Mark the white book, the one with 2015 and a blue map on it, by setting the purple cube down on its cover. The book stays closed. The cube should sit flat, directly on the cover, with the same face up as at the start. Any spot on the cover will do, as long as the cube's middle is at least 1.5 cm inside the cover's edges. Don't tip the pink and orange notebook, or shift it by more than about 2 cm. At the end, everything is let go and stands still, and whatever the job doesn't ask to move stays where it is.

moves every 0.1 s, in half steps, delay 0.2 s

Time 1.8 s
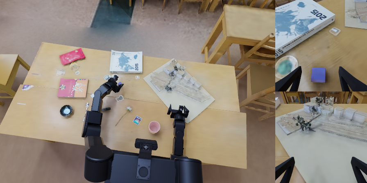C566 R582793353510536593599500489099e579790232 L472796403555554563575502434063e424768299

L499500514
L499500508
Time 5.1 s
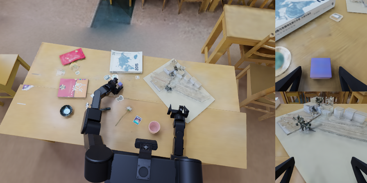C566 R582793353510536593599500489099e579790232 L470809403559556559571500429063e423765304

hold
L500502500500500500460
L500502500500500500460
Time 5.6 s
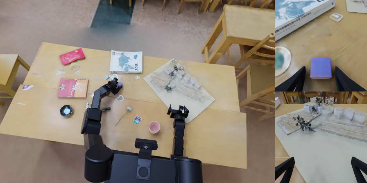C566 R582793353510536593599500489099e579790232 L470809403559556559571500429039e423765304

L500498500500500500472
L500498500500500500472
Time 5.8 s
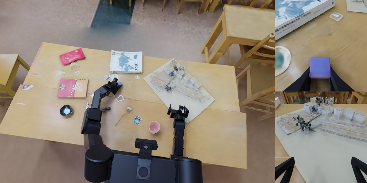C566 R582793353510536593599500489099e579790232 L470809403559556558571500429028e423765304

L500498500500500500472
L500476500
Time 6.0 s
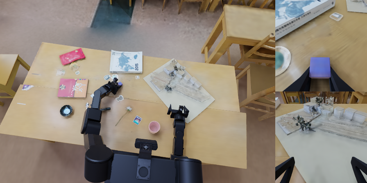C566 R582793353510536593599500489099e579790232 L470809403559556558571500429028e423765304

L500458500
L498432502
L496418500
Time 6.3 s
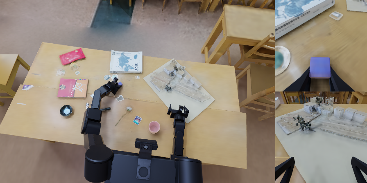C566 R582793353510536593599500489099e579790232 L470808403558558557571499429028e423765304

L493424513506486497490
L486436525506470499490
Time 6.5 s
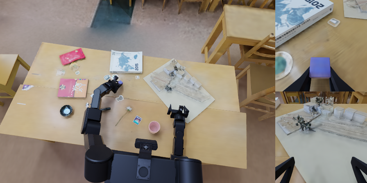C566 R582793353510536593599500489099e579790232 L472801403559558557570498429028e423765303

L495460533504466498490
L513482533502470496490
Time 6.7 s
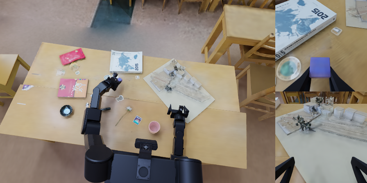C566 R582793353510536593599500489099e579790232 L469793407553557562576500435028e424765303

L510504539498468498490
L497500549500466498490
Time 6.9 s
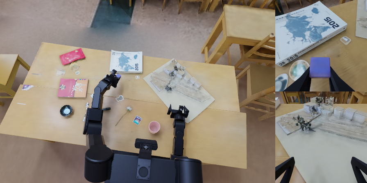C566 R582793353510536593599500489099e579790232 L469789411545556569583501445028e427767303

L496496557502466498490
L494500559502464498490
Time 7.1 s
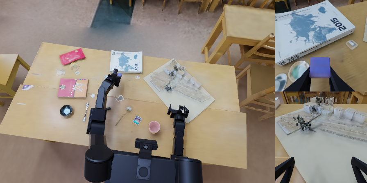C566 R582793353510536593599500489099e579790232 L470790416534557575591501458028e433768305

L495510555500464496490
L497518553496466496490
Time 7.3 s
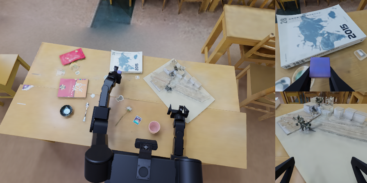C566 R582793353510536593599500489099e579790232 L469789421527555579594501467028e437768308

L495520551496466498490
L493518553498466498490
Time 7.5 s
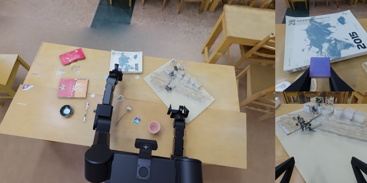C566 R582793353510536593599500489099e579790232 L469790427517555582598501479028e442766312

L496532541496480498490
L497544528492494499490
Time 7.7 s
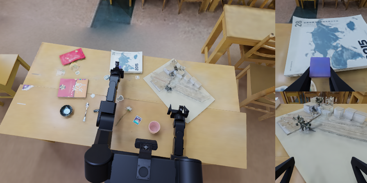C566 R582793353510536593599500489099e579790232 L469790432506554584600501492028e447763316

L486550518492498501490
L483544512492496501490
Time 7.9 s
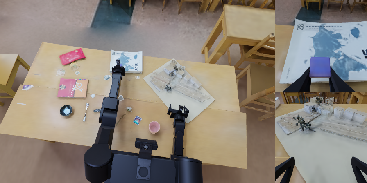C566 R582793353510536593599500489099e579790232 L470791437503553585600500497028e451759321

L490532505494498499490
L498524500
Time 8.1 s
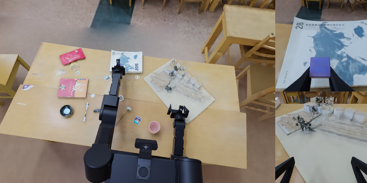C566 R582793353510536593599500489099e579790232 L469794439502554584600501497028e452755324

L498524498
L496526498
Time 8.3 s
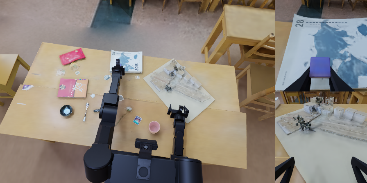C566 R582793353510536593599500489099e579790232 L468796440502555584600501497028e452752326

L496524498
L498522498
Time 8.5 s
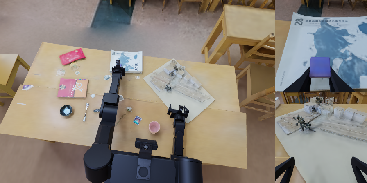C566 R582793353510536593599500489099e579790232 L468798440502555584600501497028e452751327

L498520498
L500516498
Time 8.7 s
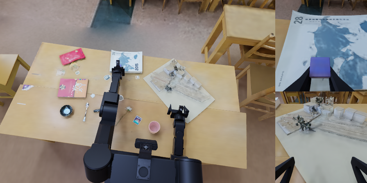C566 R582793353510536593599500489099e579790232 L468800440502555584600501497028e453750328

L498510498
L498506498
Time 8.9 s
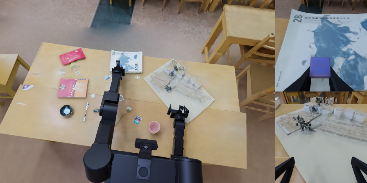C566 R582793353510536593599500489099e579790232 L468801440502555583600500497028e453748329

L500506496
L500504498
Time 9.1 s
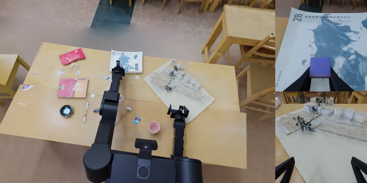C566 R582793353510536593599500489099e579790232 L468801440502556583600500497028e453747329

L500504498
L500504496
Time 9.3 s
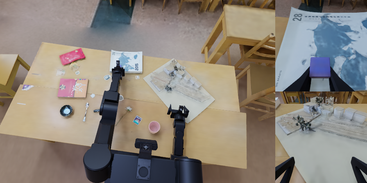C566 R582793353510536593599500489099e579790232 L468801440502556583600500497028e453747329

L500504498
L500504498
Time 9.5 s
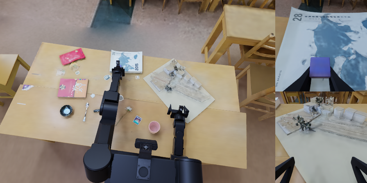C566 R582793353510536593599500489099e579790232 L468801440502556583600500497028e453747329

L500506498
L500504498
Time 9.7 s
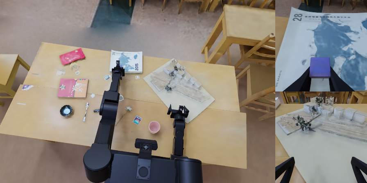C566 R582793353510536593599500489099e579790232 L468801441502556583600500497028e453747329

L500506496
hold
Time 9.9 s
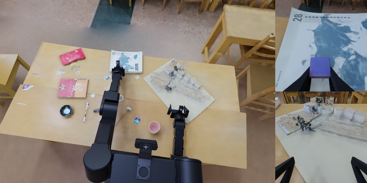C566 R582793353510536593599500489099e579790232 L468801441502556583600500497028e453747329

hold
L500502500500500500540
L500502500500500500540
L498500500500498500540
L500504498498498500531
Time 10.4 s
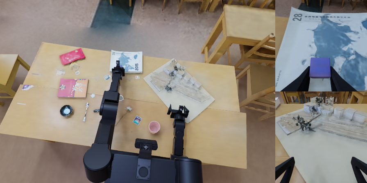C566 R582793353510536593599500489099e579790232 L468801440502556583600500497043e453747329

L502498500500500500517
L502498500500500500507
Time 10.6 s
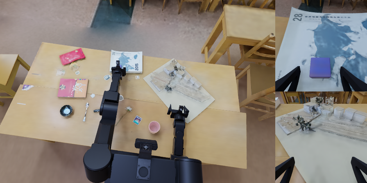C566 R582793353510536593599500489099e579790232 L468801440502555583600500498072e453747329

hold
hold
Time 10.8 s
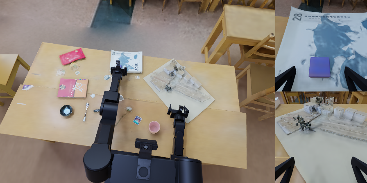C566 R582793353510536593599500489099e579790232 L468801440502556583600500498084e453747329

hold
L499488486
L499476470
L495452454508502501500
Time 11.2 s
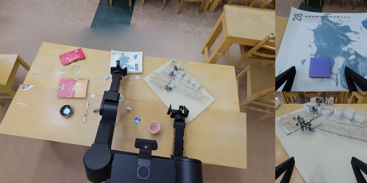C566 R582793353510536593599500489099e579790232 L468801440502557582600500498084e453749328

L489428449508500501500
L480406462512498501500
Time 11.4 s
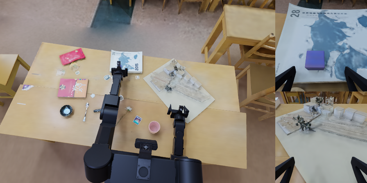C566 R582793353510536593599500489099e579790232 L470801435503559580600499497084e452757322

L483404474514500501500
L487438487510500503500
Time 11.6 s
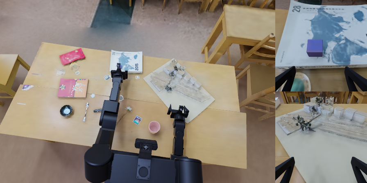C566 R582793353510536593599500489099e579790232 L470794428503559581600499497084e450765315

L483478494504498504500
L486502497
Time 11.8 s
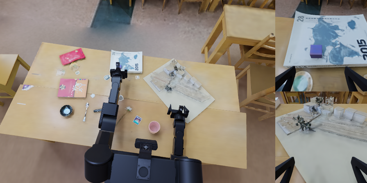C566 R582793353510536593599500489099e579790232 L470788427504556583600499497084e450767313

L486506497
L486506497
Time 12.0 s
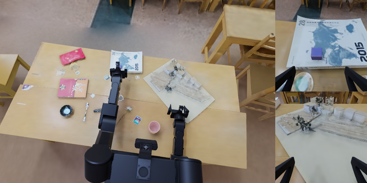C566 R582793353510536593599500489099e579790232 L470786427503555583600499497084e449768312

L486506497
L488506497
L492504499
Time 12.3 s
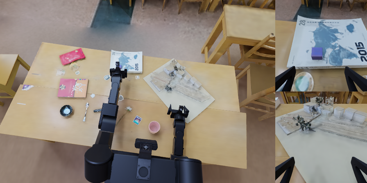C566 R582793353510536593599500489099e579790232 L470786427503556583600499497084e449768312

hold
hold
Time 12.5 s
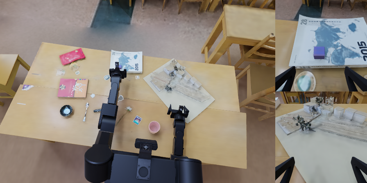C566 R582793353510536593599500489099e579790232 L468786427502556583600500498084e449768312

hold
hold
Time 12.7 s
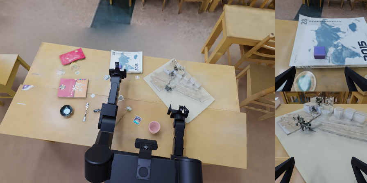C566 R582793353510536593599500489099e579790232 L468787427502556583600500498084e449768312

hold
hold
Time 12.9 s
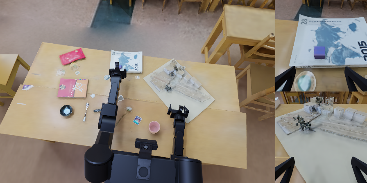C566 R582793353510536593599500489099e579790232 L468787427502556583600500498084e449768312

hold
hold
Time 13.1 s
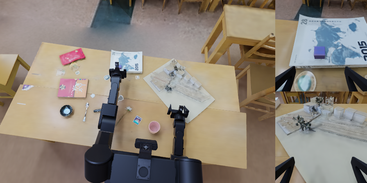C566 R582793353510536593599500489099e579790232 L468787427502556583600500498084e449768312

hold
hold
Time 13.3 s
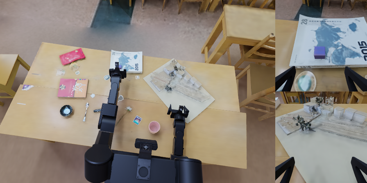C566 R582793353510536593599500489099e579790232 L468786427502556583600500498084e449768312

hold
hold
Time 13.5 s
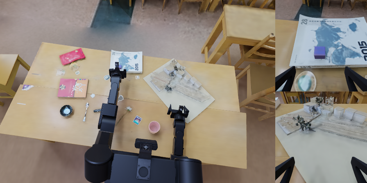C566 R582793353510536593599500489099e579790232 L468786427502556583600500498084e448768312

hold
hold
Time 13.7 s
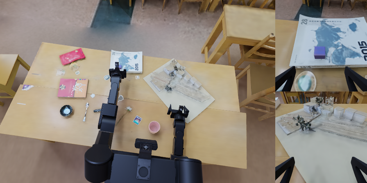C566 R582793353510536593599500489099e579790232 L468786427502556583600500498084e448768312

done
